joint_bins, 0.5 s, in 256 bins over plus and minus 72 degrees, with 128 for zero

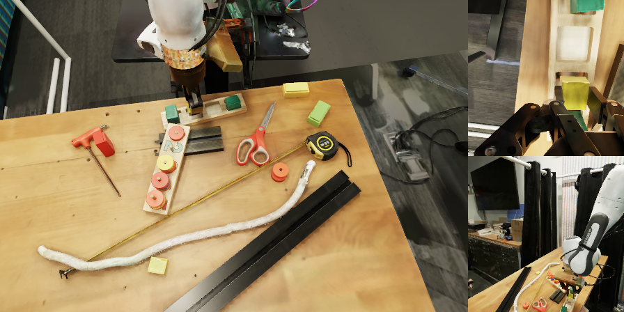R joints -12 13 10 -150 -10 163 79, 432 3 46, 0 0 -100, 95 32 0, 27. Camera 864 103 642, -45 0 -89, -2 100 1

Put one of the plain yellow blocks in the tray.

129 130 127 128 126 130 129 1
